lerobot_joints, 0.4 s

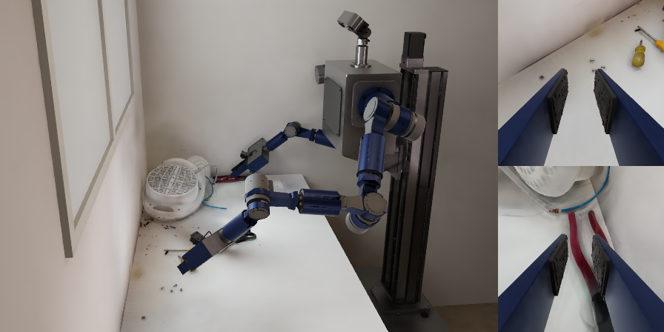R joints 83 -111 -72 -114 -11 50 -22, 399 -365 46, 73 -24 -65, -15 -97 19, 24. L joints -114 -44 101 -78 -79 64 46, 590 526 131, 55 -46 -70, -63 -78 0, 26. Camera 557 1775 858, -10 -93 -34, -99 10 0
{"right_j1.pos": 83.1, "right_j2.pos": -110.8, "right_j3.pos": -72.2, "right_j4.pos": -113.9, "right_j5.pos": -11.5, "right_j6.pos": 50.4, "right_j7.pos": -22.2, "right_grip.pos": 28, "left_j1.pos": -113.8, "left_j2.pos": -43.7, "left_j3.pos": 100.6, "left_j4.pos": -77.7, "left_j5.pos": -79.0, "left_j6.pos": 63.7, "left_j7.pos": 46.4, "left_grip.pos": 31}

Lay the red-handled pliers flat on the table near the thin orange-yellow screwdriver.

{"right_j1.pos": 84.7, "right_j2.pos": -111.4, "right_j3.pos": -71.8, "right_j4.pos": -112.6, "right_j5.pos": -12.8, "right_j6.pos": 50.4, "right_j7.pos": -21.6, "right_grip.pos": 26, "left_j1.pos": -113.7, "left_j2.pos": -43.7, "left_j3.pos": 100.7, "left_j4.pos": -77.9, "left_j5.pos": -78.9, "left_j6.pos": 63.7, "left_j7.pos": 46.3, "left_grip.pos": 30}
